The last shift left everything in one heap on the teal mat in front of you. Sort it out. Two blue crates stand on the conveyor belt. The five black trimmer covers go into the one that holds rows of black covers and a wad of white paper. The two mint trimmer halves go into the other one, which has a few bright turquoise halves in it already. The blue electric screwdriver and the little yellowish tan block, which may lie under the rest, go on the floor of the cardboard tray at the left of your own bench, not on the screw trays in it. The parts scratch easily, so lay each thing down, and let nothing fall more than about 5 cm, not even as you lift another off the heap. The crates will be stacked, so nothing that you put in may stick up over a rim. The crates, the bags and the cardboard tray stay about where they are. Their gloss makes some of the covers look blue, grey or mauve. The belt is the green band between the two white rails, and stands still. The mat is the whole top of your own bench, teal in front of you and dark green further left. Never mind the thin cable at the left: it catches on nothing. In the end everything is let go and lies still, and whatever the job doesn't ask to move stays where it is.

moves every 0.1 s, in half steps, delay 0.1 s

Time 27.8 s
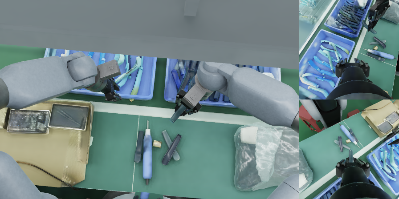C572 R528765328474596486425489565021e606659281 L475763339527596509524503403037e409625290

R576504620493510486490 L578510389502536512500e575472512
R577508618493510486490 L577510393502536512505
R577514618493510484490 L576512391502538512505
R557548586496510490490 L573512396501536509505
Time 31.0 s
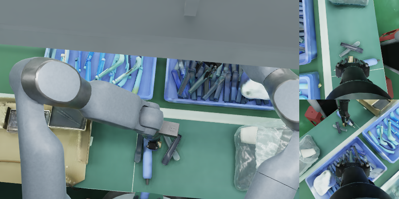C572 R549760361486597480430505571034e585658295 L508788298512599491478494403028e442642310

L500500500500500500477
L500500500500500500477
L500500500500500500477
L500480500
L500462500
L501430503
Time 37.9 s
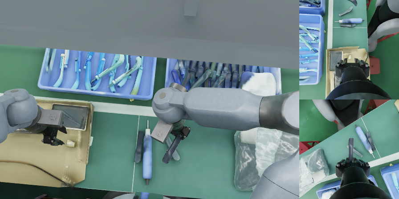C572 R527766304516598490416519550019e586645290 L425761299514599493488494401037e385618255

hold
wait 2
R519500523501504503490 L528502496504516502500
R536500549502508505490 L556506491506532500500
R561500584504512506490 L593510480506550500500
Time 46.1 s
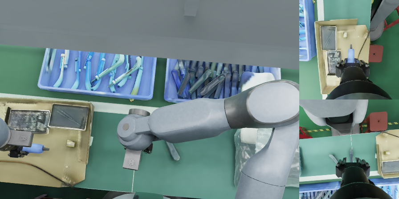C572 R490765291498600500402499517046e568645298 L390775292497600502491502400035e358682211

R491500490 L493556491
L497538497
Re517530507 L499530497
Re515530506 L498516499
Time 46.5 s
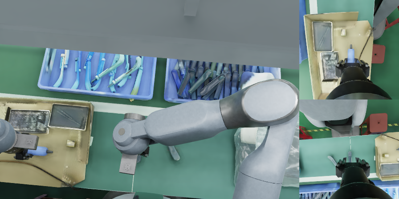C572 R488765290499600500401499516046e567648299 L389785292497600501490501400035e357678215

R498502495 L498506499
hold
hold
hold
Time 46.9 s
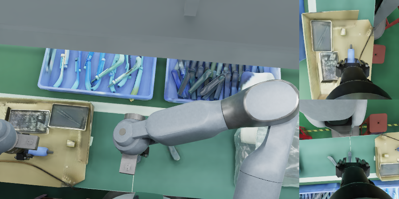C572 R488765289498600499401498516046e568651300 L389787291497600501491500400035e357678216

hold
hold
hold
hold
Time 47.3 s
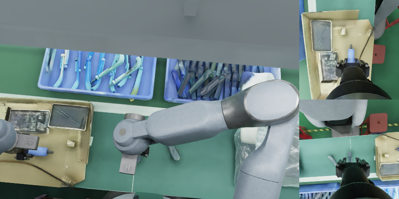C572 R488765289498600500401498516046e568652300 L389787291496600500491500400035e357678216

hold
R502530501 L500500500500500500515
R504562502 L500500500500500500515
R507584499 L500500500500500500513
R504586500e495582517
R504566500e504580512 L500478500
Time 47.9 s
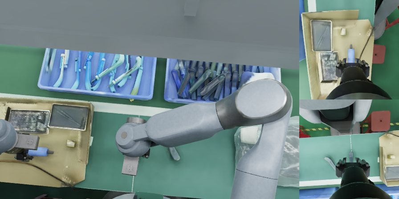C572 R488778290498600500401498515046e567659302 L389787291496600500491500400048e357678215

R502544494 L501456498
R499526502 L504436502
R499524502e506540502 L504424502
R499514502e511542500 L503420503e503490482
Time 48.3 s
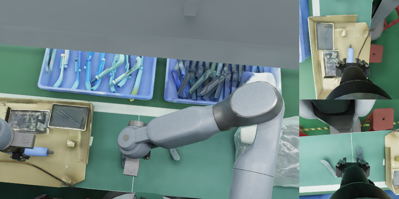C572 R489786290498600500401499516046e567669304 L389777291496600500491499400048e358679212

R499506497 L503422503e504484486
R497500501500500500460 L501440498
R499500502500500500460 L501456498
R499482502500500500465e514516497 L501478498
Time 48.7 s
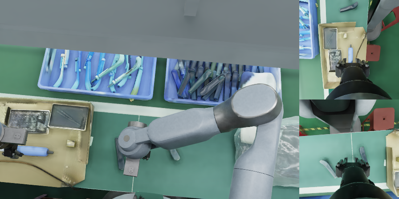C572 R489787289499600500401499516026e569673303 L389763291496600500491500400048e358677210

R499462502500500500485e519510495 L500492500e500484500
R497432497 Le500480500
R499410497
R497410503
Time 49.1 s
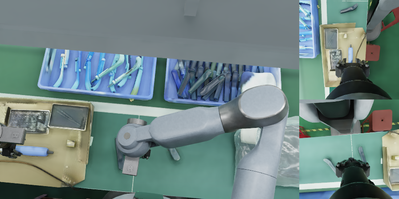C572 R489778289499600499401499516000e572672302 L389761292496600501491500400048e358675209

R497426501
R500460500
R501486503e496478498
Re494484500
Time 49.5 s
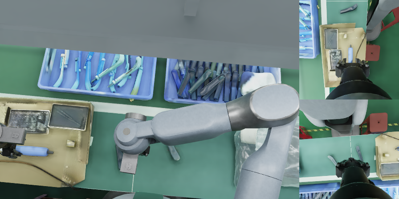C572 R488766290498600500401498516000e574665301 L389761292497600501491500400048e358675209

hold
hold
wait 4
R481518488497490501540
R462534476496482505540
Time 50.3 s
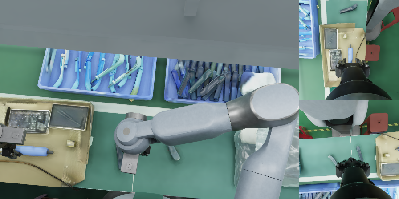C572 R488766289498600499401498514004e573664301 L389761291496600500491500400048e358675209

R445554464495474507536
R437564459494468508517
R448564463495474507505
R464560477498484506500
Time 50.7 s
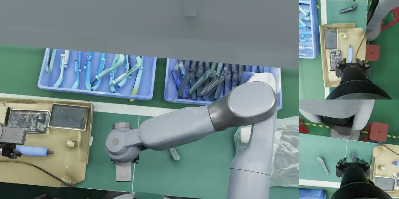C572 R477777282494600495400493494043e564671304 L389761291496600500491500400048e358675209

R480546490498494504500e493560501
R495532496e505558498
R496524498
R497520501
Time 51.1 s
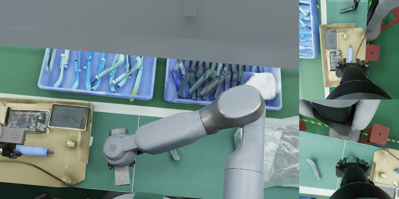C572 R474785280492600494401491490044e561680305 L389761291496600500491500400048e358675209

R497514501
R499506502
R499502502500500500460
R499502502500500500460
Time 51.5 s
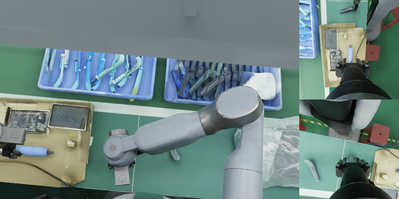C572 R473787280492599494401491490038e560682305 L389761291496600500491500400048e358675209

R499502502500500500468
R499502502500500500476
R499502502500500500476
R499502502500500500476
R499482502
R499462502
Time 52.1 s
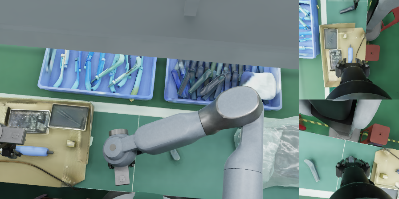C572 R473787280492599494401492489025e561681305 L389761291496600500491500400048e358675209

R497428503
R499408502
R497412503
R499424502
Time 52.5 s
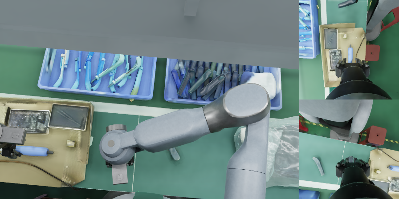C572 R473773280492599493401492490025e562675305 L389761291496600500491500400048e358675209

R500458500
R498486504
hold
hold
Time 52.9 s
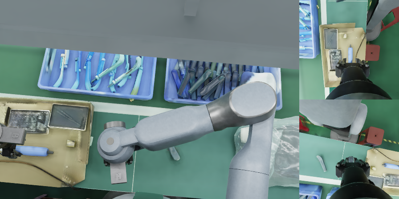C572 R473765280492599494401491489025e565671304 L389761291496600500491500400048e358675209

R524500514501506498490
R545498532503512499490
R574498552503520497490
R590498565503526497490e587460469
R598498573503528497490e590454459
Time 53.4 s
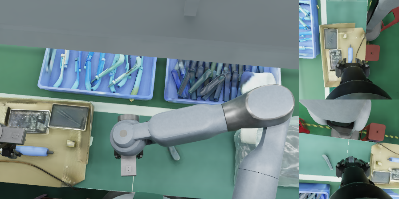C572 R484765287493600496400493500025e575669301 L389761291496600500491500400048e358675209

R599496574505526498490
R601498570503526497490
R601498570503528497490
R599496575505528498490e569474448
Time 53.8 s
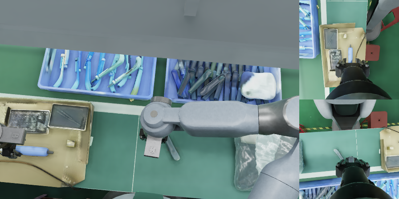C572 R504765302494600499402494519025e593663292 L389761291496600500491500400048e358675209

R599496575505528498490e560474449
R600496576504528500490
R600498576504528500490
R600496578505530498490
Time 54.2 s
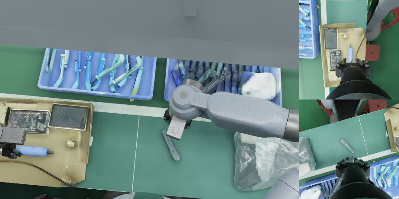C572 R525765316495600503408494538025e606661282 L389761291496600500491500400048e358675209

R600496576504528500490
R602496577504528500490
R604498578506530500490e524492469
R602496579506530500490e519492475
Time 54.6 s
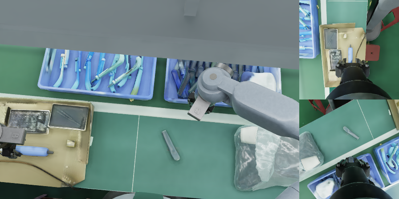C572 R545765331496600507417493555025e614661274 L389761291496600500491500400048e358675209

R604494578504530500490
R599506575504528500490
R598518571506528500490
R567550543503518499490
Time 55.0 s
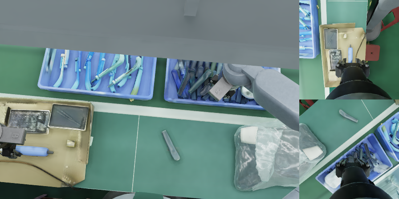C572 R565765346498599511429491570025e616661271 L389761291496600500491500400048e358675209

R537574522500508500490
R509570504
R506552500
R501532503
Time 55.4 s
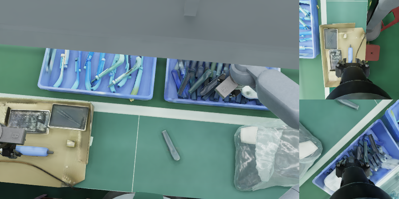C572 R572777350498599512433490574025e616666272 L389761291496600500491500400048e358675209

R502528501
R502514501
R500506500
hold
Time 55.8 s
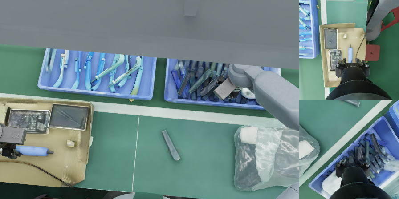C572 R572781350498599512433490574025e615668273 L389761291496600500491500400048e358675209

hold
R500500500501500498515
R500500500501500498515
R498500499500500500513
hold
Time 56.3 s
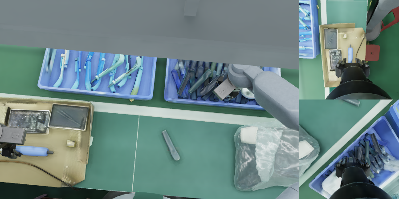C572 R572782351499599512433490574036e615668273 L389761291496600500491500400048e358675209

R500474500
R500452500
R497420503501482498500
R494404498499462497500
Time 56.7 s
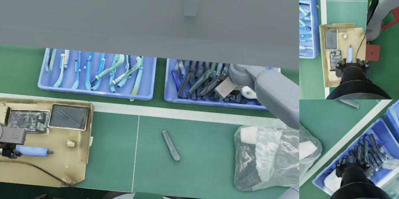C572 R572776350499599511432491573038e616666272 L389761291496600500491500400048e358675209

R470422468498452495500
R446448437498448495500
R425482408495448496500
R425498404495454496500
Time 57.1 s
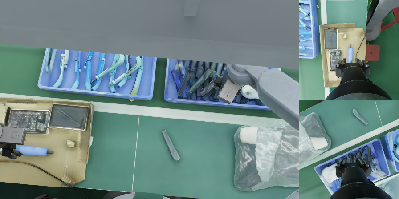C572 R564762342499600509411495546038e617659269 L389761291496600500491500400048e358675209

R423508399494454498505
R425506400494452498505
R424506401494452498506
R424506401497452497500
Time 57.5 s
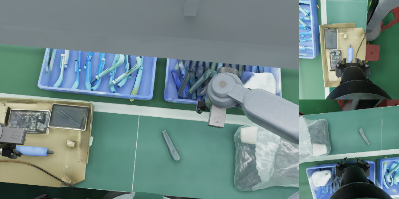C572 R549764322499600505401498514043e617658268 L389761291496600500491500400048e358675209

R422506401496452498500
R420506400494450500500
R427506405496452498500
R432506409496456498500
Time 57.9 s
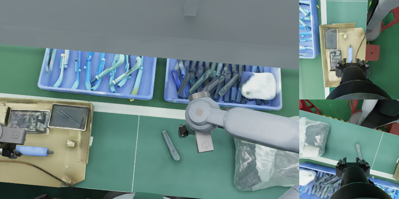C572 R534765303500600502402500480045e612657274 L389761291496600500491500400048e358675209

R447504428496468500500
R462504450497476501500
R482502475500488500500
R493500491
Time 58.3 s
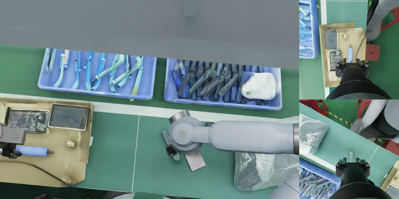C572 R525766291500600500408500460045e607657280 L389761291496600500491500400048e358675209

hold
hold
R499530502
R498560504499500502500
R501582498
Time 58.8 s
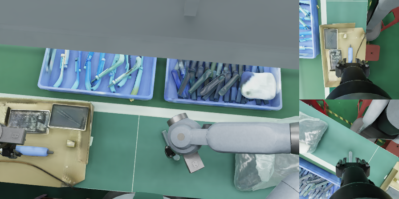C572 R524770291499600500409500459045e606659281 L389761291496600500491500400048e358675209

R501586503
R501564498
R501542498
R499528502
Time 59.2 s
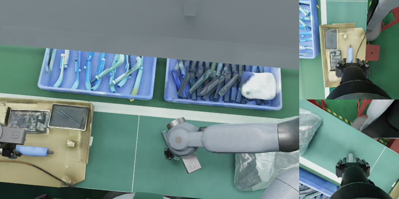C572 R524784291499600499409499459045e604668285 L389761291496600500491500400048e358675209

R501524498
R501514498
R500506500
R499500502498500499460
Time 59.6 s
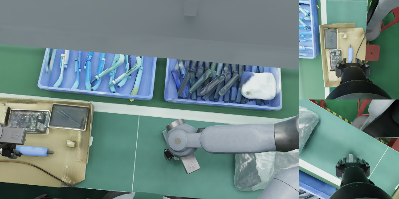C572 R524787291499600499409499459045e604671286 L389761291496600500491500400048e358675209

R500500500498500499460
R499500502500500500466
R501500503500500500476
R501500503500500500476
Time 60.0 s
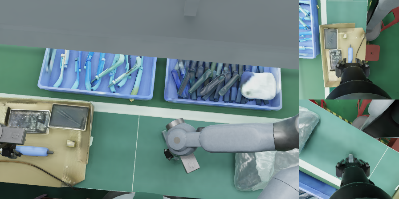C572 R524788291499600498409499459025e603670286 L389761291496600500491500400048e358675209

R500500500500500500476
R500480500
R500462500
R498430504
R499410502
R498412506
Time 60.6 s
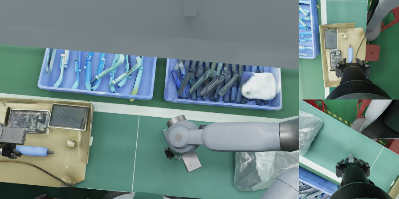C572 R524778291500600497408499460025e605665284 L389761291496600500491500400048e358675209

R499426502
R500460500
R501486503e498482495
Re498490499
